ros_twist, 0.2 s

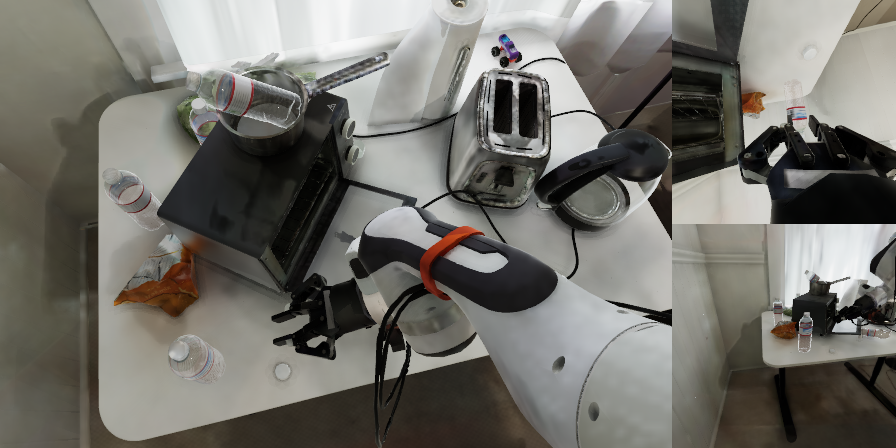R 471 322 151, 4 87 -49, -98 13 14, 35. Camera 322 268 856, 40 -10 -91, -26 -97 0

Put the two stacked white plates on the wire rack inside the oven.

twist: {linear: {x: -0.021, y: -0.132, z: -0.013}, angular: {x: 0.05, y: 0.33, z: -0.23}}
gripper: {position: 0.035}
